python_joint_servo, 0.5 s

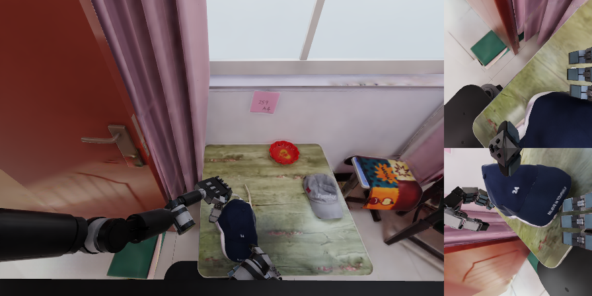R joints 103 -110 -90 -32 149 -60 14, 288 -97 133, 90 40 -14, 36 -52 78, 105, tips -112 -44 143, -152 -163 134, -127 -185 134, -101 -204 127. L joints -111 -96 -105 14 -124 -18 -11, 472 47 146, -40 37 -84, 91 1 -42, 114, tips -111 41 144, -162 176 127, -136 197 129, -110 216 121. Torso joints 35. Base. Camera 43 -2 1088, 66 1 -75, 1 -100 0
right.servo_j([1.789, -1.916, -1.573, -0.556, 2.604, -1.043, 0.253])
right.gripper.move(0.105)
right.move_thumb(-0.112, -0.044, 0.143)
right.move_index(-0.152, -0.163, 0.134)
right.move_middle(-0.127, -0.185, 0.134)
right.move_ring(-0.101, -0.204, 0.127)
left.servo_j([-1.940, -1.684, -1.834, 0.243, -2.156, -0.316, -0.198])
left.gripper.move(0.114)
left.move_thumb(-0.111, 0.041, 0.144)
left.move_index(-0.162, 0.176, 0.127)
left.move_middle(-0.136, 0.197, 0.129)
left.move_ring(-0.110, 0.216, 0.121)
torso.move(0.035)
base.move(0.000, 0.000, 0.000)

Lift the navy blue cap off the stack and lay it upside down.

right.servo_j([1.783, -1.921, -1.570, -0.580, 2.603, -1.060, 0.244])
right.gripper.move(0.104)
left.servo_j([-1.932, -1.688, -1.842, 0.249, -2.163, -0.320, -0.189])
left.move_index(-0.163, 0.176, 0.127)
left.move_middle(-0.135, 0.196, 0.130)
left.move_ring(-0.109, 0.216, 0.121)
